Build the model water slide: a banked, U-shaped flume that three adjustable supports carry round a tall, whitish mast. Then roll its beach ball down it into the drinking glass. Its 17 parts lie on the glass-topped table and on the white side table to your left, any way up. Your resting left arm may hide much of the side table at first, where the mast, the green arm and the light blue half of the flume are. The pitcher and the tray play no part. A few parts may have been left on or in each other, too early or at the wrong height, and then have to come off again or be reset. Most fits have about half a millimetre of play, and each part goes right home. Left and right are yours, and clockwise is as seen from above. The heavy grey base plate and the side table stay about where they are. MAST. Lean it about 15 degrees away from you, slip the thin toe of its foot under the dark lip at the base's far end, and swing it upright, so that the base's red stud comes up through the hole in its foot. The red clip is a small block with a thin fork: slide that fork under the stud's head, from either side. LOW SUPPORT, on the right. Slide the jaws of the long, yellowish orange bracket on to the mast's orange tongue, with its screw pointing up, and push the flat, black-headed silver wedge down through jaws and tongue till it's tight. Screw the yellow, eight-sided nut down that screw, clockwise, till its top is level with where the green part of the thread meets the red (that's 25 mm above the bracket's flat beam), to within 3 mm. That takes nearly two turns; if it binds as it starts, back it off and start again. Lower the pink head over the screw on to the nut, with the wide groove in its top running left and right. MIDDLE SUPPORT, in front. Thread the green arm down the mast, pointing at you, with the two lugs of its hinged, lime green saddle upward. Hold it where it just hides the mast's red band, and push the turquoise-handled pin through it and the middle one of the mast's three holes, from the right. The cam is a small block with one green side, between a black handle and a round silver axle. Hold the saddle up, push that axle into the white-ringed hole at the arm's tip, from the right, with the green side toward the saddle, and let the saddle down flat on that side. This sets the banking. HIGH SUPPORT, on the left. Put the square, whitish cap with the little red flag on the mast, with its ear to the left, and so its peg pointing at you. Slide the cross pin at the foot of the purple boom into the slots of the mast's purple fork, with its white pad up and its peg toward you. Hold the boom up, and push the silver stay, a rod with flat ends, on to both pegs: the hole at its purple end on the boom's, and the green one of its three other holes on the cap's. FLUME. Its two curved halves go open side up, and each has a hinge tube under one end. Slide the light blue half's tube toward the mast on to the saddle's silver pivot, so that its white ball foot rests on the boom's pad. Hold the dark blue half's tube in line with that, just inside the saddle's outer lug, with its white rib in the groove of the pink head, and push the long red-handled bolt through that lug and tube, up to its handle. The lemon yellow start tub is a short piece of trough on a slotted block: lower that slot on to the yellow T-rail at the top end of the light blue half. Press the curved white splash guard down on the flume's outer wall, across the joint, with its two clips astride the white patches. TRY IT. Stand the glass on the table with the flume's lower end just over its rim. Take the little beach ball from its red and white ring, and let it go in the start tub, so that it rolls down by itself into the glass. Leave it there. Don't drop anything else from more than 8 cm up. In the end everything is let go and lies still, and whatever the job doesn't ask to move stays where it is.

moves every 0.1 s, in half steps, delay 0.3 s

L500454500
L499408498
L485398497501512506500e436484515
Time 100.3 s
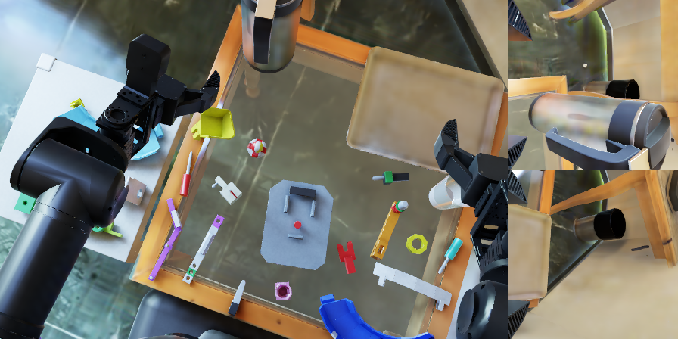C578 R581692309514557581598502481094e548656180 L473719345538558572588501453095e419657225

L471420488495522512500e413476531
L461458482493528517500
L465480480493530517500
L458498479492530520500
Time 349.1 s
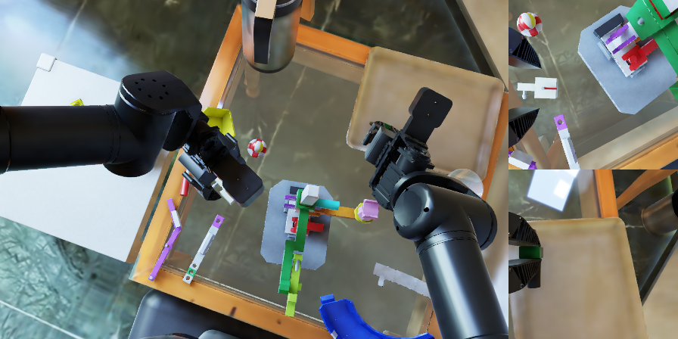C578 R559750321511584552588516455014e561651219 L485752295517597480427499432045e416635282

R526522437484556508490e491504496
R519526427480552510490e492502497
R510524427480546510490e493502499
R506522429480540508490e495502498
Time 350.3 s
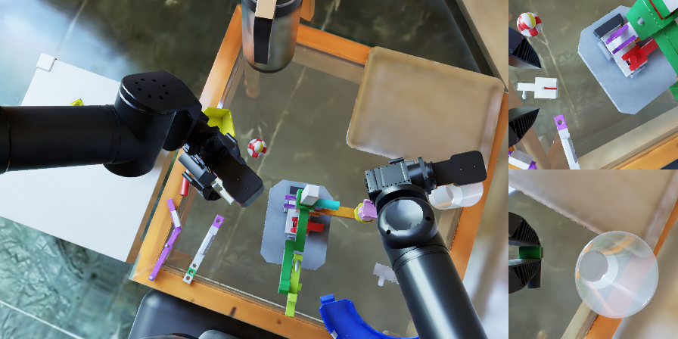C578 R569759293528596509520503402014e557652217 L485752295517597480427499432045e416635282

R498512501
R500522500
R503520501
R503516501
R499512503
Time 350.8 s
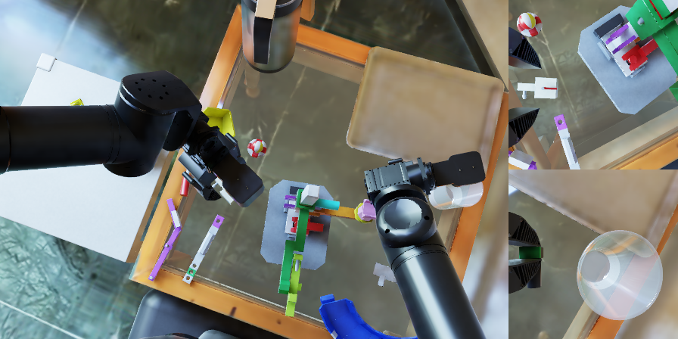C578 R569760293528596509520503402014e557652218 L485752295517597480427499432045e416635282

R499512503
R502512504
R501514502e500490522
R501510502e503490519
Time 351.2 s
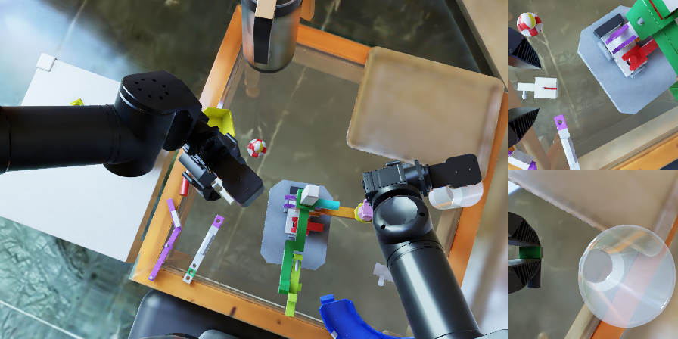C578 R569764293528596508520503402014e554651221 L485752295517597480427499432045e416635282

R512502501
R514500497
R513500498
R513500498
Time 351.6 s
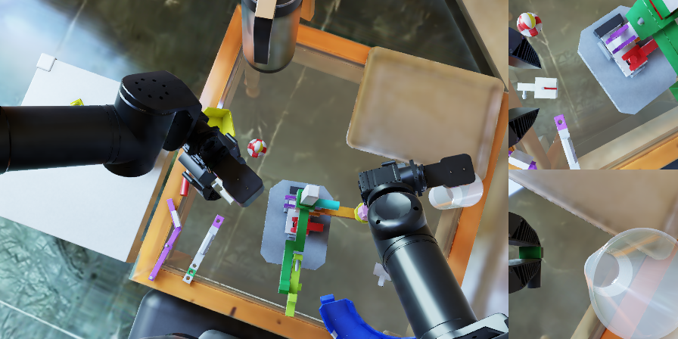C578 R567766293527596509521503402014e554650225 L485752295517597480427499432045e416635282

R512500496
R511500499
R504500500
hold
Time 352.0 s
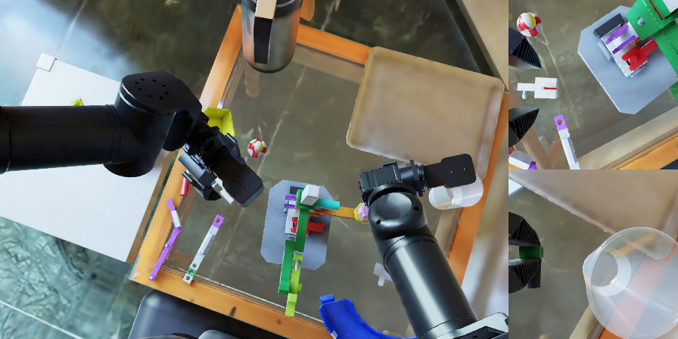C578 R568766293527596509521503402014e554650225 L485752295517597480427499432045e416635282

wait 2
R500500500500500500516
R500500500500500500516
R500500500500500500514
R500500500500500500506
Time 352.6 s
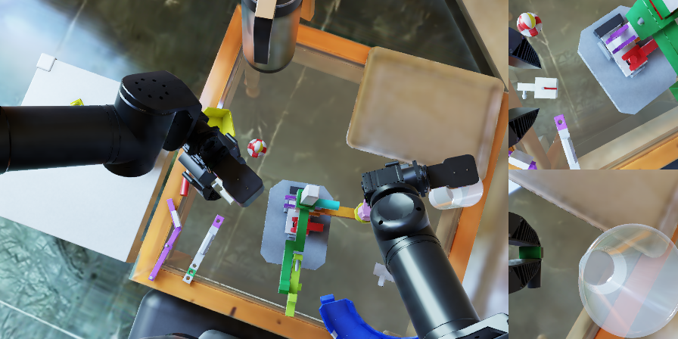C578 R569766293528596509520503402014e554650225 L485752295517597480427499432045e416635282

hold
hold
hold
hold
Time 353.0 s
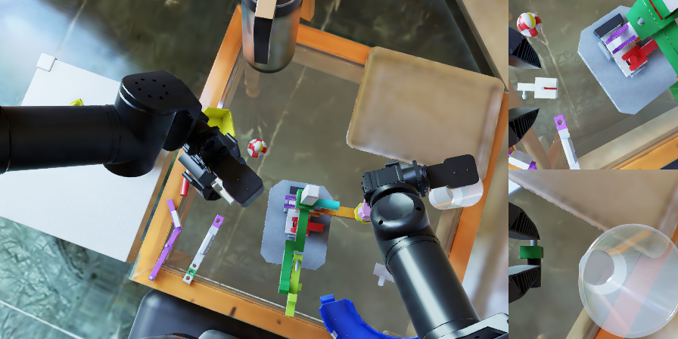C578 R569766293528596509520503402029e554650224 L485752295517597480427499432045e416635282

R495480498
R487460496
R488458495497498504500
R489464497495498507500
R498478501
R498494501
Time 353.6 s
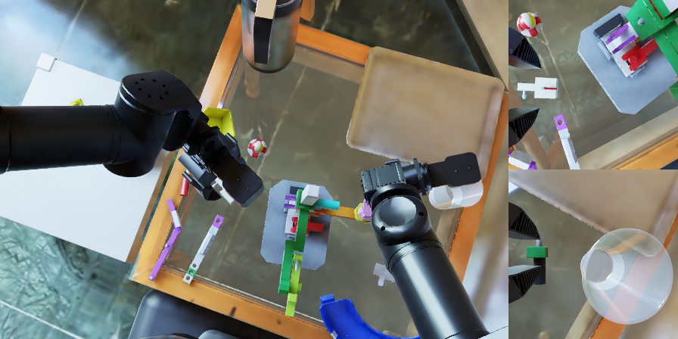C578 R567761292527596508520502402029e557651220 L485752295517597480427499432045e416635282

R497502495
R500502496
R500502496
hold
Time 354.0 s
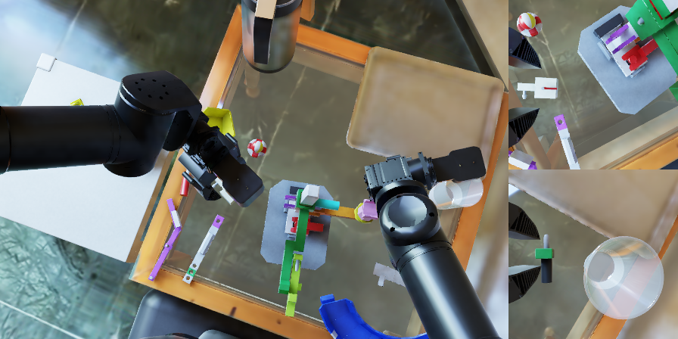C578 R567757292525597506521501402029e560651218 L485752295517597480427499432045e416635282

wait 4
R507514501499500507500
R513526503497500513500
R520524508497502511500
R509518509499502507500
R496516509
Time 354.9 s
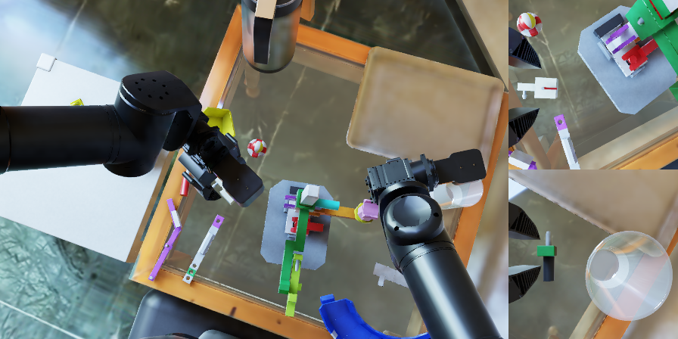C578 R567760292521598505521501402029e561651219 L485752295517597480427499432045e416635282

R492516506
R492506506
R490506507
R490512507e496490522
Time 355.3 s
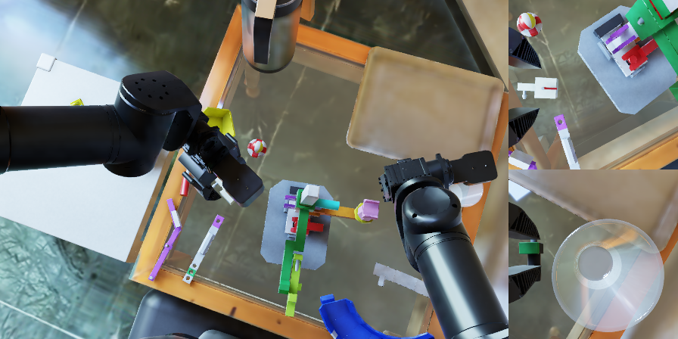C578 R570764292518598504520500402029e560649223 L485752295517597480427499432045e416635282

R490514507e492488529
R500508509
R496504506500498500471
R489500505501498502471
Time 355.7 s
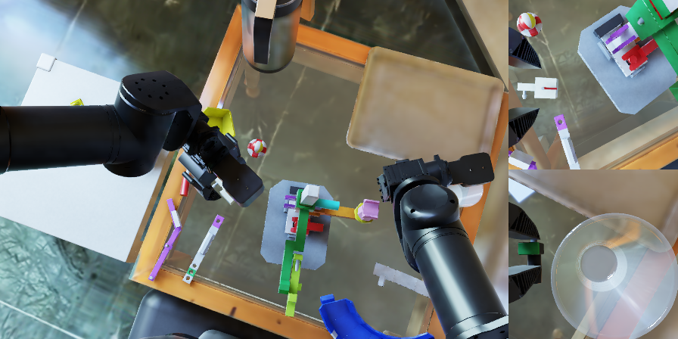C578 R570766292516599504519501402029e559648227 L485752295517597480427499432045e416635282

R491500500501500502479
R496500497500500500488
R496500497500500500488
R500500500500500500488
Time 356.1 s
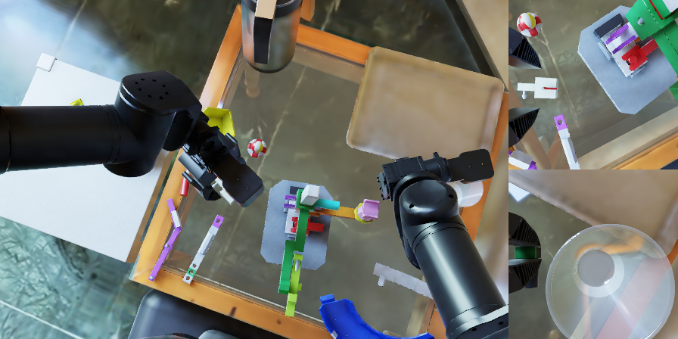C578 R570766293517598504520501402014e559647229 L485752295517597480427499432045e416635282

Re495498507
hold
hold
hold
